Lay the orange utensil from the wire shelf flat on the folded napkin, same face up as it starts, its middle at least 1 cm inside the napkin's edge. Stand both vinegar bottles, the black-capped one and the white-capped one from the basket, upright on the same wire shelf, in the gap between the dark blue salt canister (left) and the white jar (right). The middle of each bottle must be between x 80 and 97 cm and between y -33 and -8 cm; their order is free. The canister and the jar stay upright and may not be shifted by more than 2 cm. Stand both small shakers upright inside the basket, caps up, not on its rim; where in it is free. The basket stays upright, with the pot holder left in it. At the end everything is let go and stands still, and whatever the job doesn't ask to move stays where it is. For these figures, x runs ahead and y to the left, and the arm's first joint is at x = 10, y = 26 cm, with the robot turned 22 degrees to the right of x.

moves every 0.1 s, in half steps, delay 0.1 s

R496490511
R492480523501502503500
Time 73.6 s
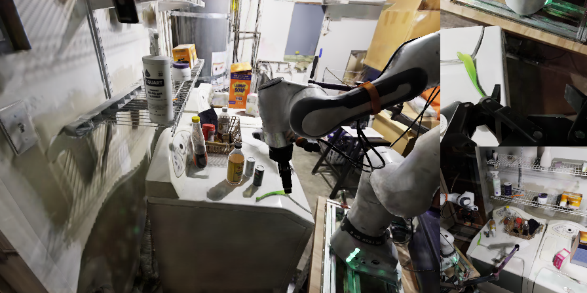C533 R564624380532595494486498401085e653520359

R480452555502502507500
R467424586504504512500
R460400611505504517500
R459388621505504517500
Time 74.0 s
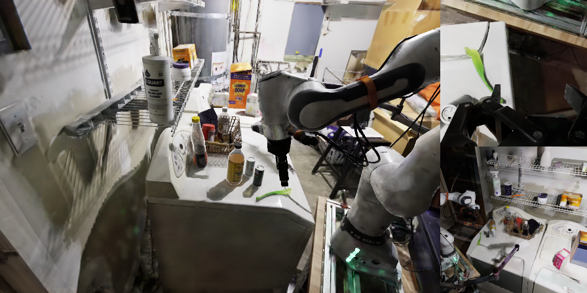C533 R561620387528596494485498401085e653520359

R462382624503504516500
R462382623503506514500
R460384624503506514500
R457388625505506515500
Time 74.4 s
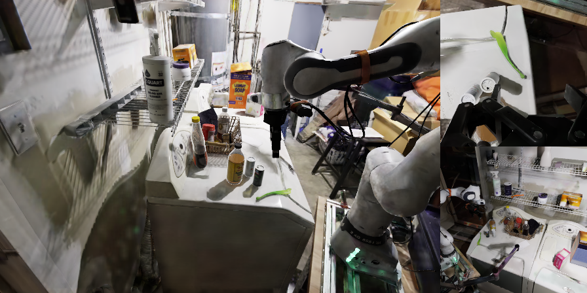C533 R555604404516599496481499402085e652520360

R455392626506504513500
R455392626504504512500
R455392626503504514500
R454392628503506514500
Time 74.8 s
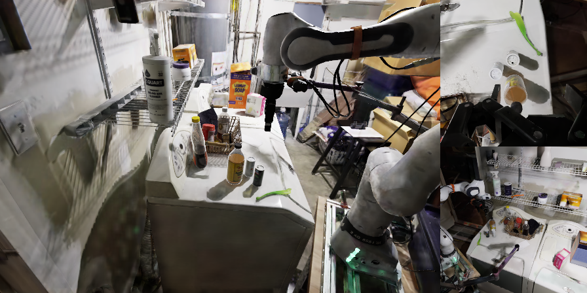C533 R547587424504600499477500403085e648519363

R457392627503506514500
R455392624503506516500
R462410601502504513500
R468426578500504511500
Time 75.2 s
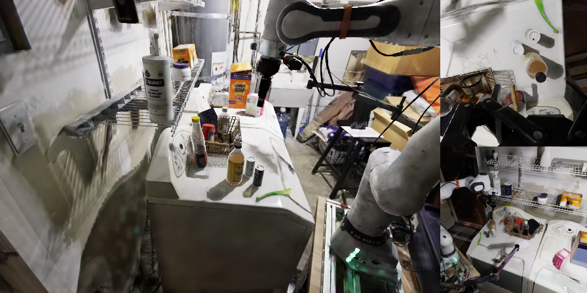C533 R542573442493600503474501404085e641518367

R477452545
R486472522
R493484508
R497488503494498498500
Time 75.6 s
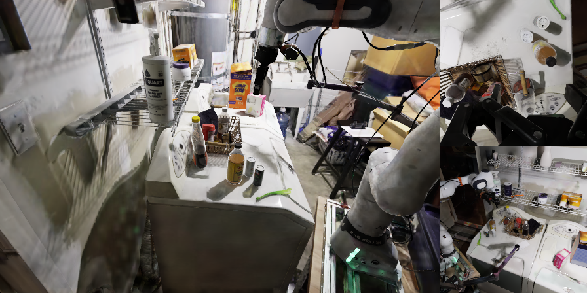C533 R539568447491599504472502404085e638517369

R499488502494498498500
R499488502
R499488504
R499494504
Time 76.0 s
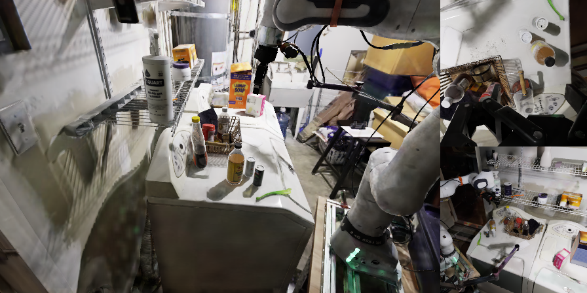C533 R539567447491600503472500404085e637517370

hold
hold
hold
hold
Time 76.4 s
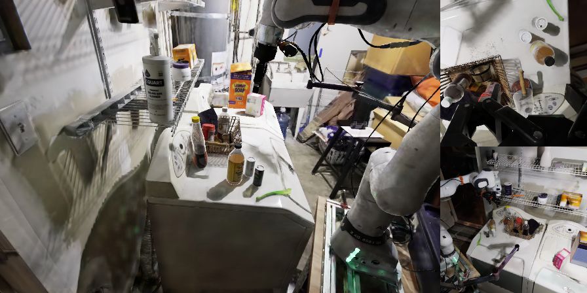C533 R539567448492600502473499404085e635517371

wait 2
R487494493501498503500
R472490490501494504500
R445482482501490509500
R421476476502488511500
R407474475502486513500
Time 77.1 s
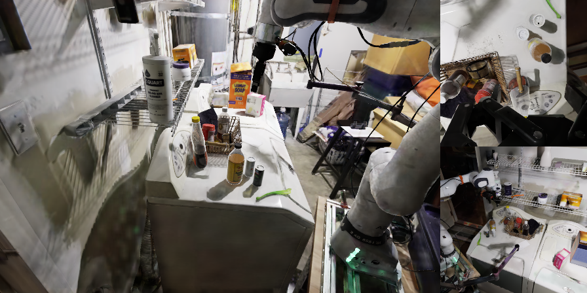C533 R534565445489599500476498403085e634517371

R395476484503484516500
R389478496504482518500
R386480504504482518500
R387486519503482520500
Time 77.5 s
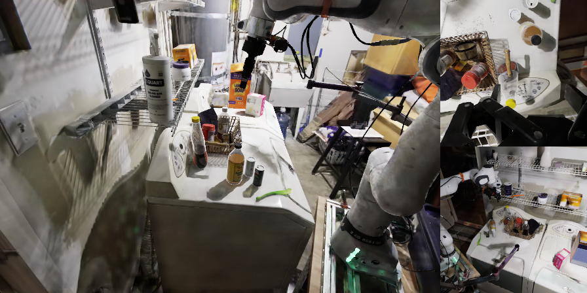C533 R523562442483598499484496401085e629517373

R387492530505480521500
R386496540505480523500
R415498535505486517500
R417500541505486517500
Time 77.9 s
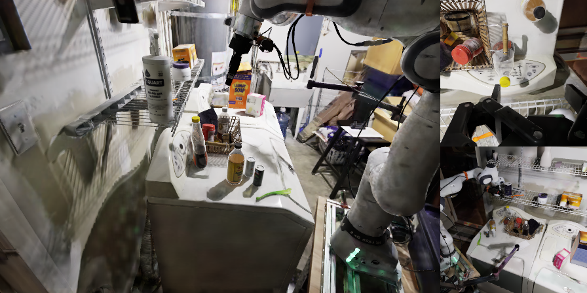C533 R507561445473596496495495400085e621519377

R414500545504484518500
R403498550505482523500
R420500546504486518500
R417504549504484518500
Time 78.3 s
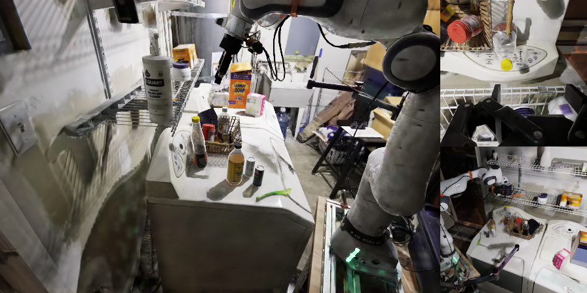C533 R498561449466594494503494400085e614520381

R412506551505482521500
R403506559506480524500
R420506552506486519500
R422508551506486519500
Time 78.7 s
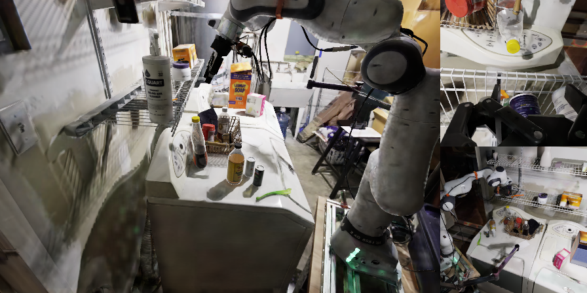C533 R487563455458590490514495401085e606524385

R424506547506486519500
R427504544506486519500
R432504541505488517500
R440502538505490515500
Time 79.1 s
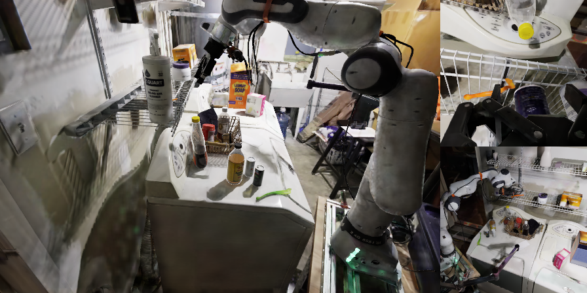C533 R479565460452587486522497403085e599528390

R449500530504494512500
R457498525505496510500
R463496521503496510500
R466496518503496510500
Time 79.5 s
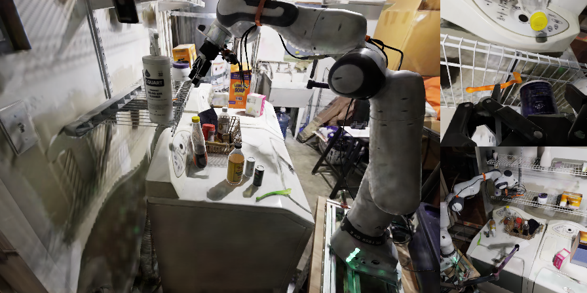C533 R473566463449585484527498404085e595531394

R468498518504496508500
R471498517504498508500
R471500517502498507500
R476498515502498507500
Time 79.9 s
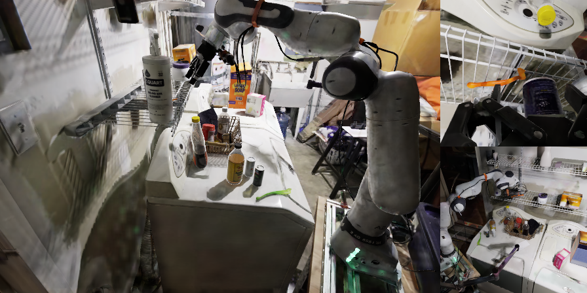C533 R469566464447583483530500405085e593534396

R481496512
R486496510
R489494507
R490494503
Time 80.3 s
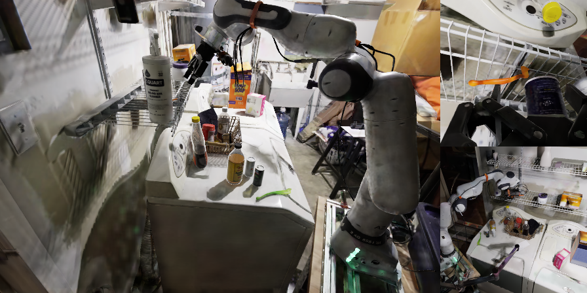C533 R468567466446582483531500405085e591535397

R490494503
R492496504
R494498504
R496500505
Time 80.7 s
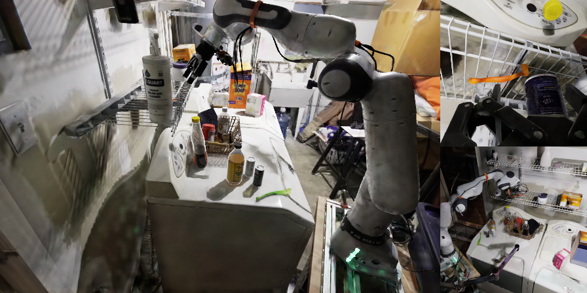C533 R468566465445582483531501405085e591535397

R496500505
R497500503
hold
hold
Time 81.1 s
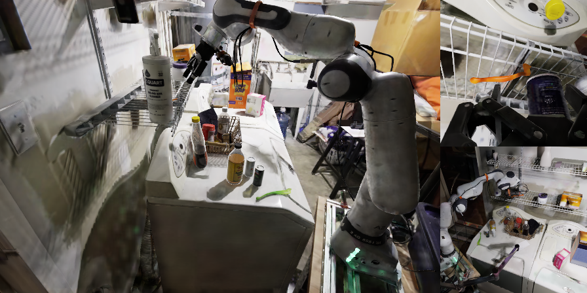C533 R467566466445582483531501405085e591535398

hold
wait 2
R493508495501502498494
R486516493501500496494
R467536486503498492478
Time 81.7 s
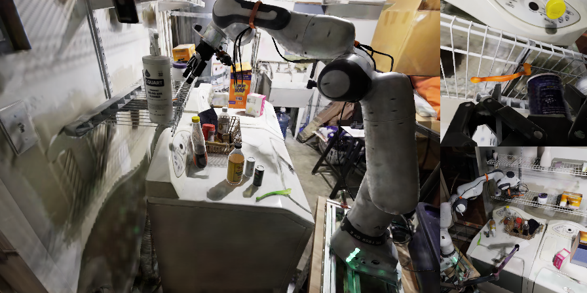C533 R466566466445582483531501405079e590536398

R449552482504496489483
R437566480505496487472
R433574480507496486481
R448572486506498489488
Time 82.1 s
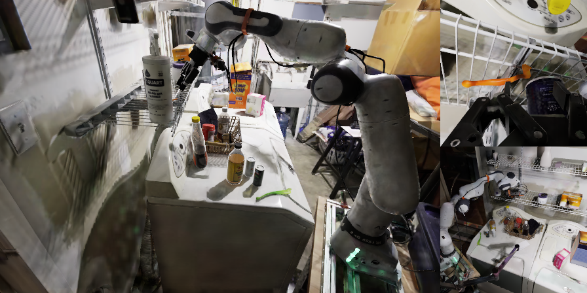C533 R460573463448583482533500405054e587539399

R464568493507498492500
R483546500506500496500
R497528503506500496500
R504512501
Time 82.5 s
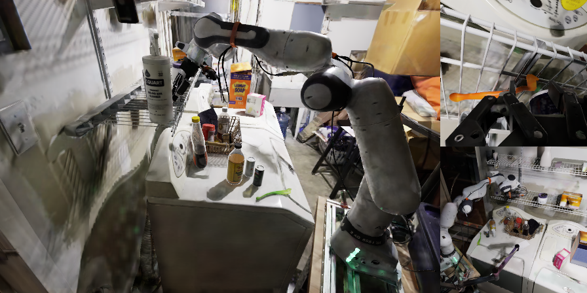C533 R454583461450585482533500406047e581544400

R506506500
R507504498
R507504498
R507504498503500497494
R507506498503500497494
R505504498503500497460
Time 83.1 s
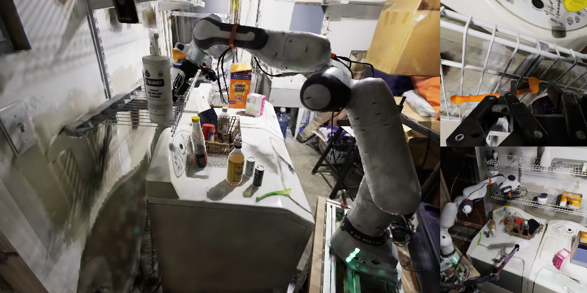C533 R454584462451585483533500406040e581544400

R506504496503500499460
R504502495501500498463
R505502498501500498473
R509504499501500498482
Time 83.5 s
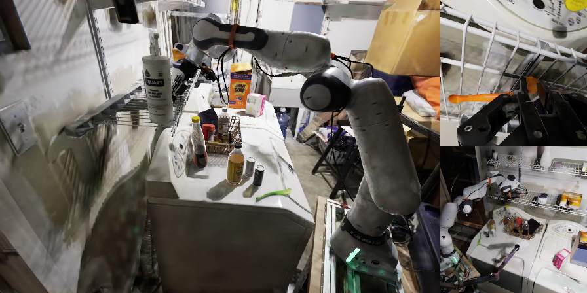C533 R454584461451586484534502406017e581544400

R509504499501500498485
R509504499498500499485
R506504500498500499485
R503504499
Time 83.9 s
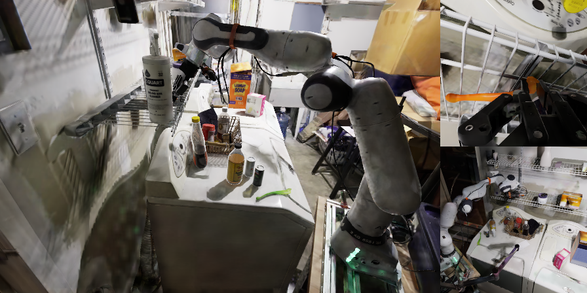C533 R454584461451586484533501406015e581543399

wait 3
R500500500
R500496500
R507476498
R513456498
R524436498
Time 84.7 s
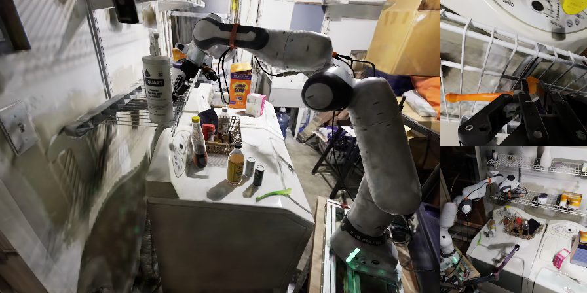C533 R455583462451586484533502406015e582542399

R534416495
R529428496
R520446499
R509468499
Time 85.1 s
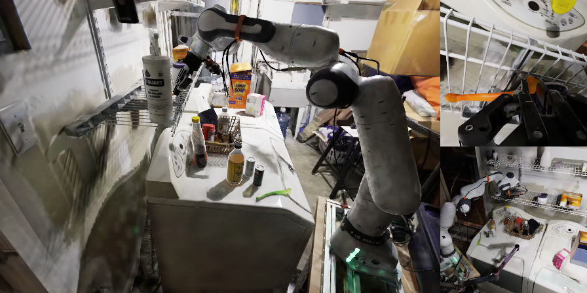C533 R458576461451586484533502406015e584540398

R502482501
R500486500
R499486502
R497484501
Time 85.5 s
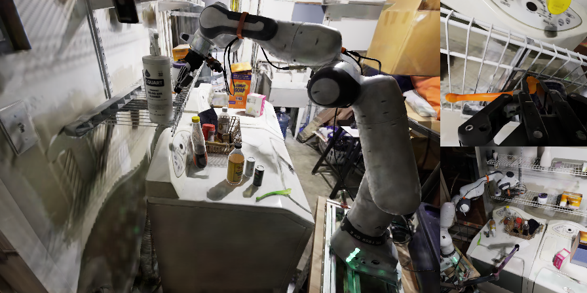C533 R459575461451586484533501406015e585540398

R494484504
R492490504
R492496504
R492502504
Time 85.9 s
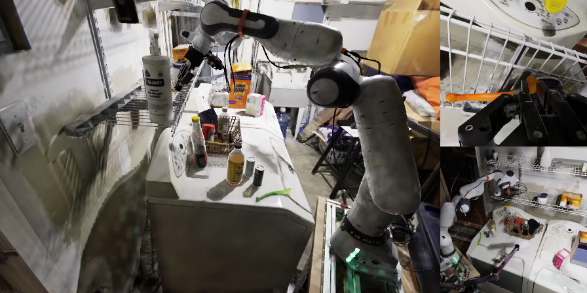C533 R460572461451586484533501406015e585540399

R495504502
hold
hold
hold
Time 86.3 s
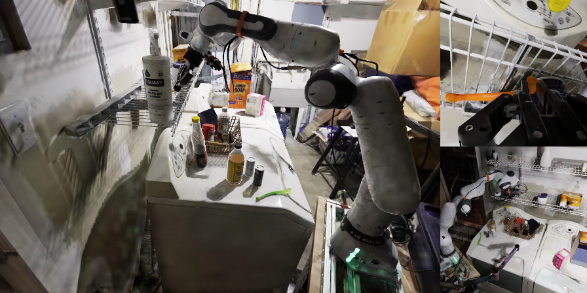C533 R459573461451586484533501406015e584541399

R503498499
R503498497
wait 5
R517492500
R532486501
R560478505
R583472506
R598472505
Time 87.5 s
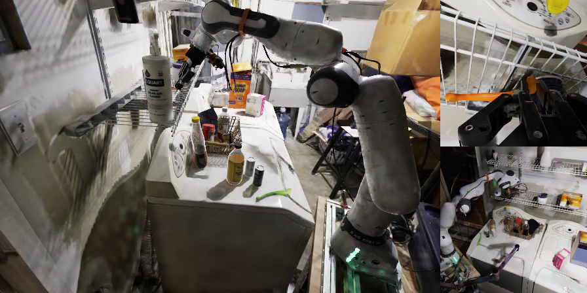C533 R463570463451586484532501405015e587539399

R607486509
R610504514501498498490
R607520515501500498490
R601538521500502500490
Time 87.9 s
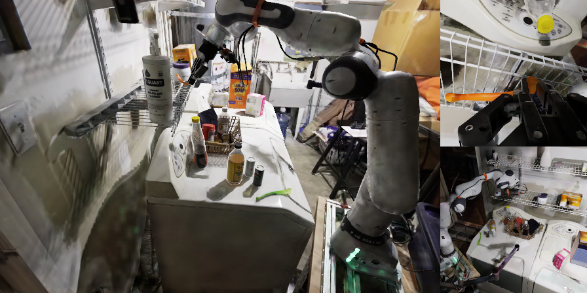C533 R475567466451586484531501405015e594533396

R595550526
R588556532503504503490
R568548524504504506490
R566546524504504506490
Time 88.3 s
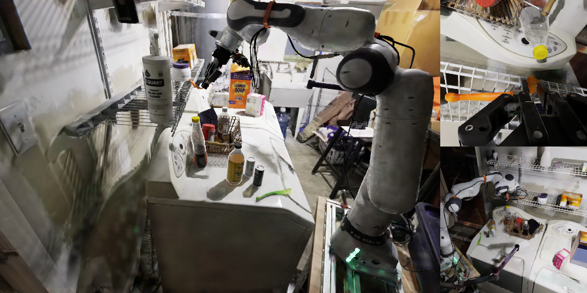C533 R489573471453587485529499404015e602528393

R570544525504504506490
R578544532502506505490
R566536528502506507490
R570534529504506508490
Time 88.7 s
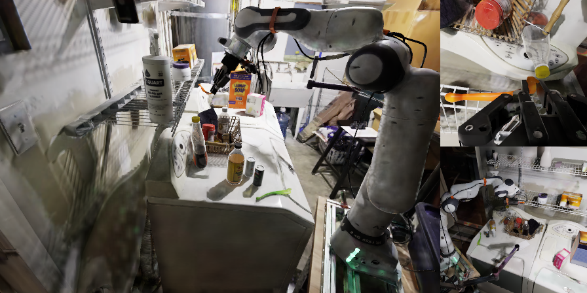C533 R499579475453587486526499403015e607525392

R570534529504506508490
R578536532503508510490
R565530527503506510490
R566528528503506510490
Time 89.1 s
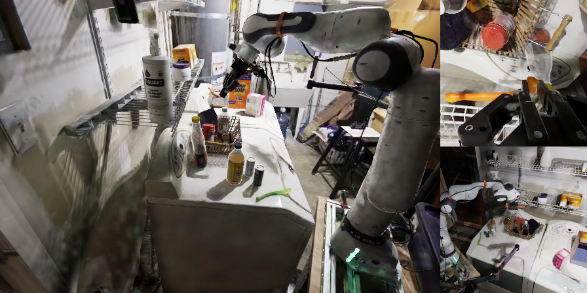C533 R509584480453588489523499403015e611524390

R570528529503508510490
R577532534503508510490
R563526527503508510490
R565530527504508508490
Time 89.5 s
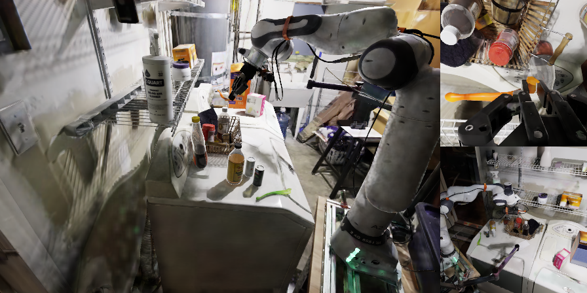C533 R518588485453588490519499402015e614522390

R564536529504508508490
R571542534504508508490
R558534527504506508490
R558540527503508510490
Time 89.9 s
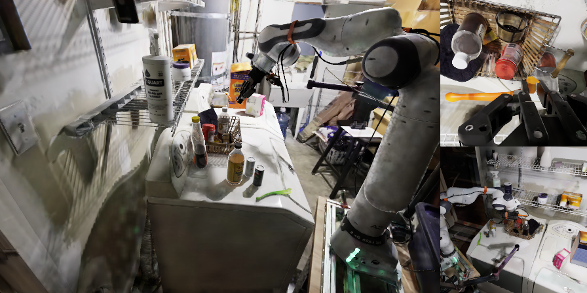C533 R529594490453588492515499401015e617522389

R558544529505508510490
R563554531506508508490
R551542525504506508490
R551548525504508508490
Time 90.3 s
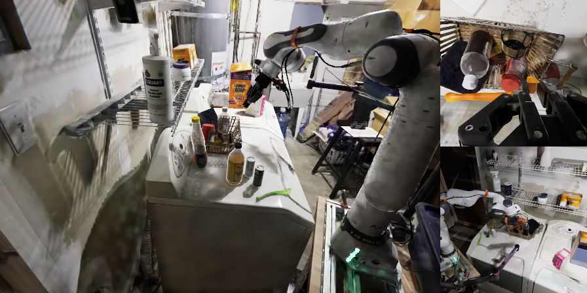C533 R538601494452587493512499401015e618522390

R548554526506508508490
R554566532506508506490
R544556526506506506490
R543562528504508506490
